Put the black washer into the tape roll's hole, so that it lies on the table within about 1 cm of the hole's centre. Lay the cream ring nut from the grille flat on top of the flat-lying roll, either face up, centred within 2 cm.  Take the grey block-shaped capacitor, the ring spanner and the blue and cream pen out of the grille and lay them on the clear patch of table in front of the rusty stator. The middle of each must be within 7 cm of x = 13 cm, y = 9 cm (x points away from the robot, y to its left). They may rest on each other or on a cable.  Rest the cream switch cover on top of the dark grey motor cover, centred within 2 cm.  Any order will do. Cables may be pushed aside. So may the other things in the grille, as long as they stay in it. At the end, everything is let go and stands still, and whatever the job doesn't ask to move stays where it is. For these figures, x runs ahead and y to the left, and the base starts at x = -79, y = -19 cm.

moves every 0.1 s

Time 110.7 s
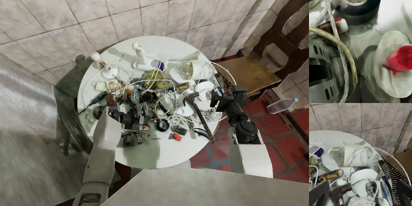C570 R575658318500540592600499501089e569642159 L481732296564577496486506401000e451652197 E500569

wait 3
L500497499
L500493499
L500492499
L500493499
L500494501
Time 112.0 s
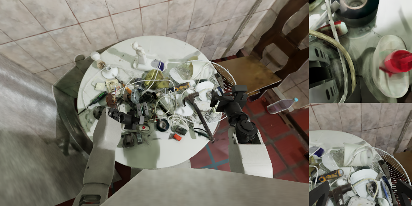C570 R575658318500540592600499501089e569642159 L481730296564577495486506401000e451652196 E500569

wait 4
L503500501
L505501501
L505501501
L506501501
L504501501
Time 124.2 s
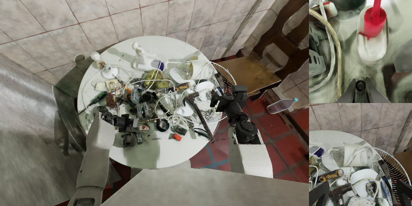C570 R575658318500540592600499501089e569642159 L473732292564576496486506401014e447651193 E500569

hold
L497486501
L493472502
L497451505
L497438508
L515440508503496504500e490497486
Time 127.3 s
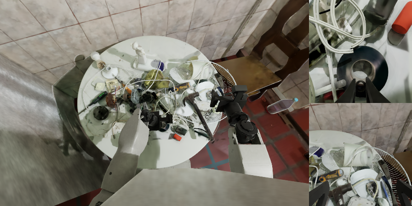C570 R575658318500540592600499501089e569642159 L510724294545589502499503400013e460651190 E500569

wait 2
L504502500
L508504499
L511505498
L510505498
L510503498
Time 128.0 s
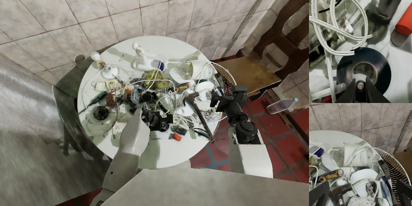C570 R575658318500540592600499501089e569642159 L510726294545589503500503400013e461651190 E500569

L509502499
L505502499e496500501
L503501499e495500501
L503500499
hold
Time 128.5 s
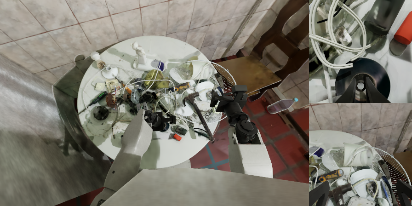C570 R575658318500540592600499501089e569642159 L514726294545589503500503400013e461652191 E500569

hold
hold
L500498499500500500540
L500497499500500500540
L499487499500500500540
L499477499500500500525
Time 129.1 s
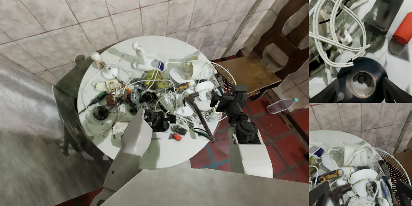C570 R575658318500540592600499501089e569642159 L514723294545589502500503400063e460651191 E500569

L498456501501500500513
L495443498
L484439507501497500500
L473442515501494499500
L455463529501488499500
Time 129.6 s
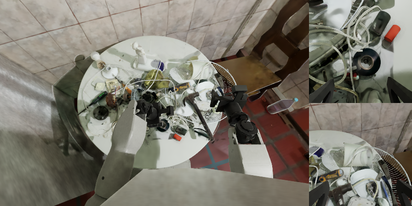C570 R575658318500540592600499501089e569642159 L508698297546589504504503400071e457651189 E500569

L446482537500485499500
L443495542499484499500e483502523
L445498542500485498500e483501526
L442499543500485499500
L441500542499484499500
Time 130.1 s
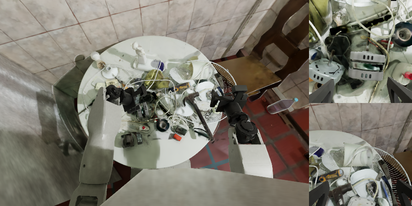C570 R575658318500540592600499501089e569642159 L476694318544588517534501406071e450652201 E500569

L446500542499483498500
L446500543500483498500
L444503541500480499500
L444506540500477499500
L445511537499473499500
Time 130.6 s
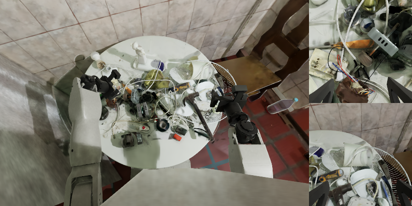C570 R575658318500540592600499501089e569642159 L444697339535588532567501425071e449651216 E500569

L448515535499471499500
L452517532499470499500
L453519531499469499500
L456520530499470499500
L460520530499472499500
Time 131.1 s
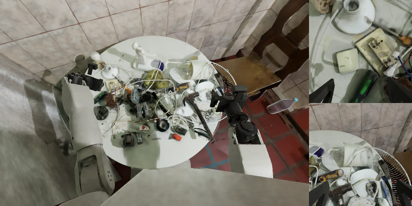C570 R575658318500540592600499501089e569642159 L414707353511589545596501473071e456649231 E500569

L477525523500481498500
L489531516500489498500
L499530508500496498500
L505527501
L504518500
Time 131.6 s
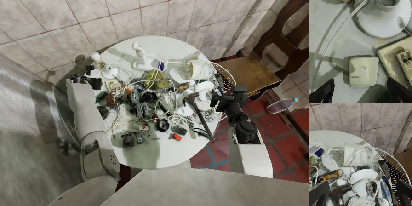C570 R575658318500540592600499501089e569642159 L409720358506589545599500487071e458645243 E500569

L501513500
L501507502
L501503503
L500501502
L500500501
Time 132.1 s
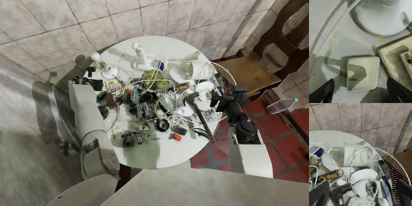C570 R575658318500540592600499501089e569642159 L409723359506589545599499487071e458645244 E500569

hold
hold
L501508502501501500500
L502517504501503500500
L503519502
L499514501
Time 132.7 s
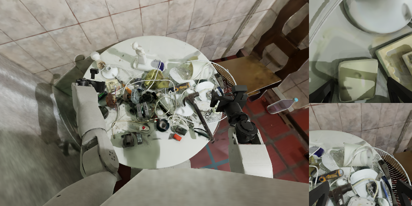C570 R575658318500540592600499501089e569642159 L411730359508589545599499485071e457644246 E500569

L498509501
L498506502
L499505501e491500500
L499504500e491500499
L496502499
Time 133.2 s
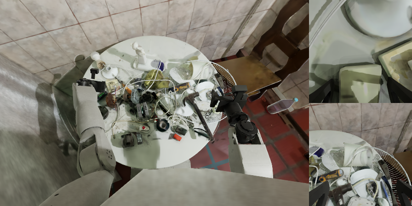C570 R575658318500540592600499501089e569642159 L410732361508588547599499485071e455644247 E500569

L498501499
L500502498
L500501498
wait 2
L500501499499501500494
L500501499499501500494
L498500500500500500488
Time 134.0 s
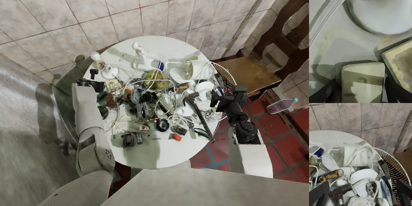C570 R575658318500540592600499501089e569642159 L410732360508588546599499485063e454644247 E500569

L499500500500500500488
L502500501500500500488
L501500500500500500488
L501500500500500500488
L500500500500500500488
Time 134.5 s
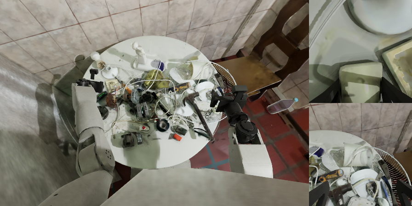C570 R575658318500540592600499501089e569642159 L409732360508588546599499485053e454644247 E500569

L500500500500500500494
L500500500500500500494
L500484500500500500494
L500468500500501500504
L499455495
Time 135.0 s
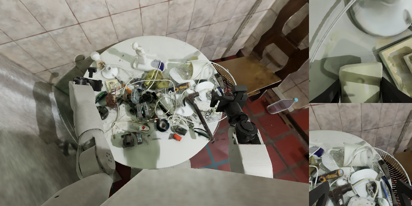C570 R575658318500540592600499501089e569642159 L409724360508589546599499484053e455645243 E500569

L500451488501503501500
L499460465500505501500
L499471446500507501500
L500484429499506501500
L502490421498506501500e504512426
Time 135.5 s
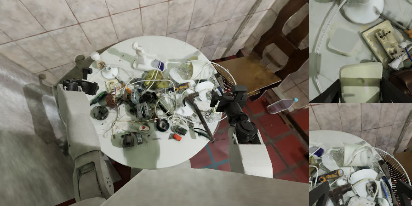C570 R575658318500540592600499501089e569642159 L412707343513588546597499475053e455650222 E500569

L511497420499504501500e516508426
L518501421e524504425
L522517436e525501441
L519529449e521499456
L511530473
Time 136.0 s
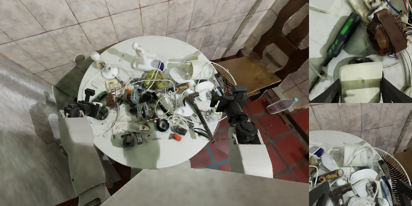C570 R575658318500540592600499501089e569642159 L418713316513589544596499473053e462652198 E500569

L504524492
L499511504
L498505505
L500505503e490500498
L499505502e488500496
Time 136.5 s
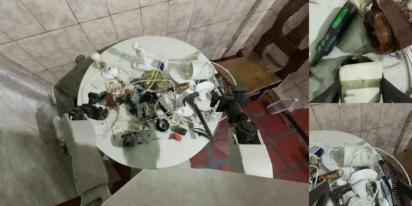C570 R575658318500540592600499501089e569642159 L418719316514588546596499473053e463652198 E500569

L496502499
L497501498
L499501498
hold
hold
L500506500
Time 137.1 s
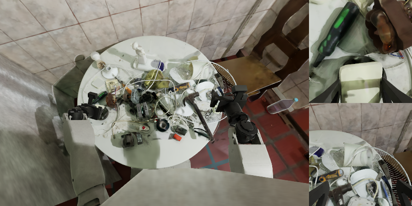C570 R575658317500540592600499501089e569642159 L417719316513588545596500472053e460652197 E500569

L499511500
L500511501
L500508502
L499504504e491500500
L500502504e490500499
